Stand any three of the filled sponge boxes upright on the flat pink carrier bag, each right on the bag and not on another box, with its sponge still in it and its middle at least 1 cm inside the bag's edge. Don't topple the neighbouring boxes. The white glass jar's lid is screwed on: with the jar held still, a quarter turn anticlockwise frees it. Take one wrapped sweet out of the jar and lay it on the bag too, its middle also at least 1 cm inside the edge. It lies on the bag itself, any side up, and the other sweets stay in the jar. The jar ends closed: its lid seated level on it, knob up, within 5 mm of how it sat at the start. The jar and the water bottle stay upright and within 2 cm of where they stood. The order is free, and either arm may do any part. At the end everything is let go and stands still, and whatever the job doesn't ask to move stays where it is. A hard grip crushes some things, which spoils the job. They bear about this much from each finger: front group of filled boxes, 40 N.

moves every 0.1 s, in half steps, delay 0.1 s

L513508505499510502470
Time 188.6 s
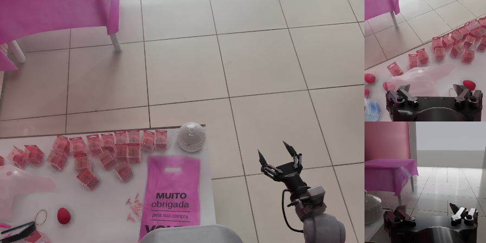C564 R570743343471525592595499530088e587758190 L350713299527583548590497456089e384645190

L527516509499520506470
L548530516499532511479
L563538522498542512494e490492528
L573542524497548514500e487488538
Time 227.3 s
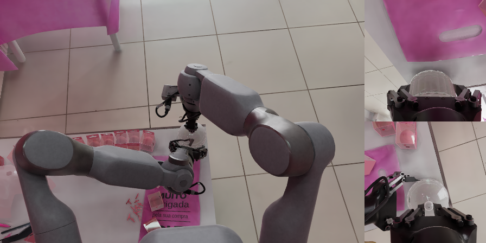C564 R508757362500600500519500598017e551634297 L508774358516576562403500524086e421664308

R498498499500500500484
R498498499500488500490
R498498499500476500490
R498498499500466500490
R498500499499458502490 Le482526504
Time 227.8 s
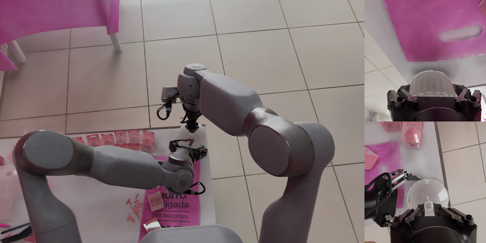C564 R508757362500600500506499600017e551634297 L508774357516577562403500524086e421665308

R498498499499446502490 Le479530505
R498498499500438500490e538518513 L499500502498498499487
R498498499500432500490e550526517 L500496504500500500489
R494500499498426504490 L496496507502498501490
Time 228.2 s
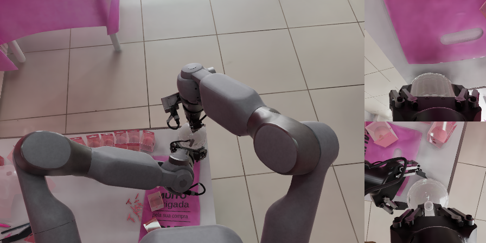C564 R509756362501600501464500593017e554636298 L508775357516577561403500525080e419668309

R495500497499422502490 L496496507502498501491e483524502
R497500496497424501490 L500496504502500501491e480528503
R498500495497426501490e539530516 L501498503
R496500495499428502490e547536518 L498498504
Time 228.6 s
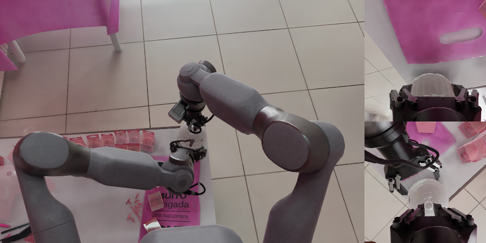C564 R509756362500600501418500558017e559639300 L508775357515577562403500525080e418671309

R494502495499438502490 L498498504
R495504493497446501490 L498498504500500500493
R497504494497462501490e527528514 L499496502501500498493e484522501
R497506494497474501490e533532515 L499498502501500498493e486524502
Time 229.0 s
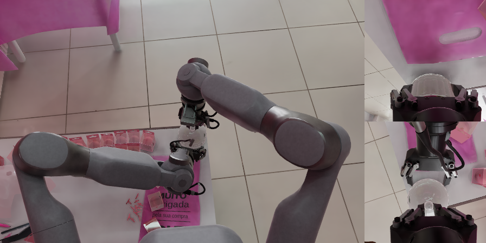C564 R509755363500600501401500517017e565643302 L508775357516577562403500525078e417671309

R497506492497486501490 L500498500500500500514
R497504492 L501498503500500500511
R499496493 L498492490500500500508
R498488495e521516504 L497488476
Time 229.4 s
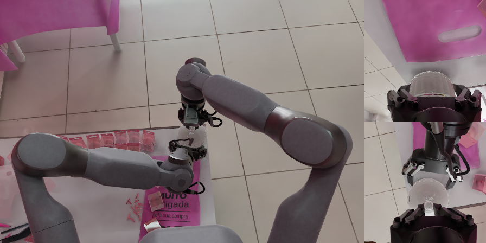C564 R508756362500600500400500509017e568647304 L507774357515577562403500524087e415673309

R499480497e523516503 L495480470e483502493
R497480501 L496472473e481498493
R496476500 L500472478
R497470501 L502474483
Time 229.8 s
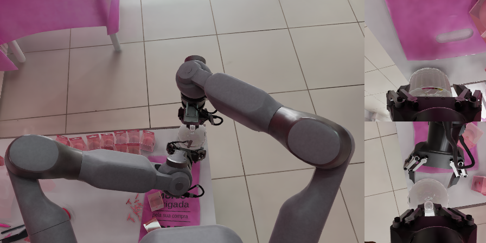C564 R508752361501600500400501508017e571648304 L506769354515577563403500523088e413672308

R496480503 L502486488
R498492504 L503498490
L501506489
L500506491
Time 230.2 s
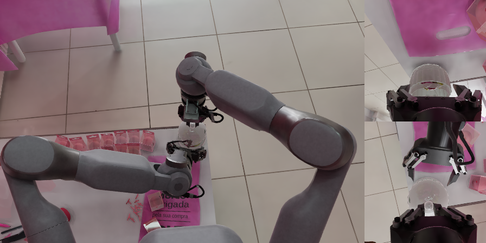C564 R508749362501600500400501508017e571647303 L506766353515576563403500524088e412670307

L502506492
L501504494
L502502496
hold
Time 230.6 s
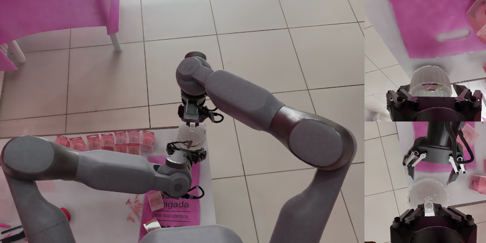C564 R508749362500600500400500508017e571647303 L506766352516577562403500524088e412671307

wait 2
R512500502499506502490
R529500506499510502490
R554500510500516500490 L499484497487494500500
R569498511501520498490 L498468495470488500500
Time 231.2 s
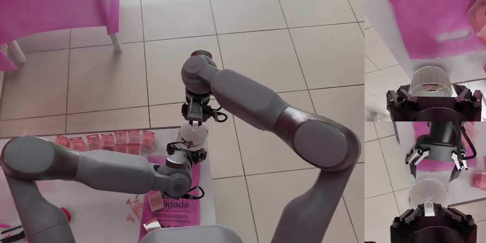C564 R513749363499600500401499515017e575648302 L506767350514581557403500523088e412670307

R587498514501524498490 L503450515464482499500
R595498516501528498490 L507452526458480498500
R600498516498528499490 L512468542457478500460
R595498516498526499490 L513482557457478500460e561492518
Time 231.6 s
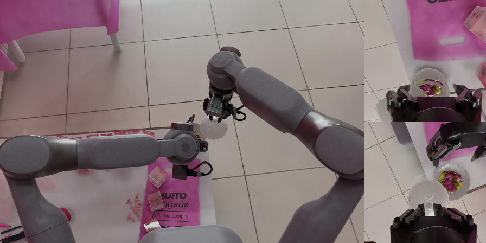C564 R530748366499600500405499531017e583648298 L506760351508594534401504512082e414668307

R582498516501524498490 L513496554464482499464e561494516
R568498513501520498490 L503498556475482501482
R546498508500514500490 L500502531486490502493
R535498507500510500490 L499502515
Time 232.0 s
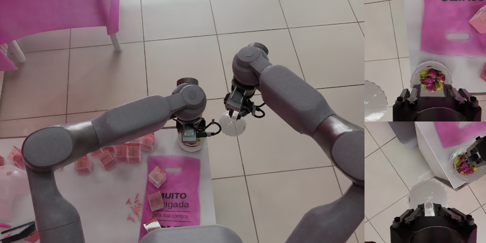C564 R545748368499600500411500545017e590649294 L508759359505599511400505500042e424668310

R517498502e496488495 Le506486497
R508500502e490488497 Le505486496
hold
hold
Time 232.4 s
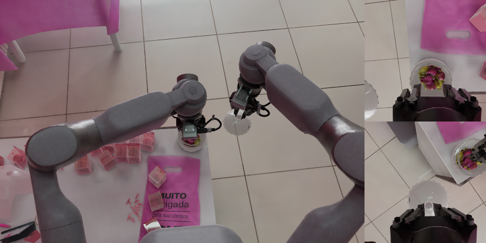C564 R548748369499600500412500548017e590648293 L508759360505599510400505499041e426667310

hold
hold
L505514507499496497487
L510528516496492495487
L507544513493488496491
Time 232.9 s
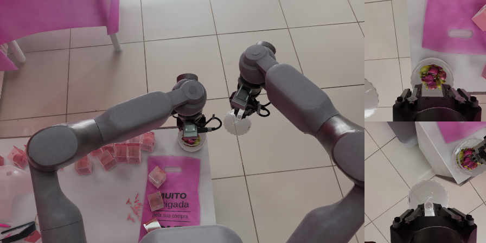C564 R548748369500600500412500548017e590648293 L509762362506599510400506496031e427669311

L505550507494488495500
L504544502496490495500
L501536503495492497500e507512504
L501526503e507508504
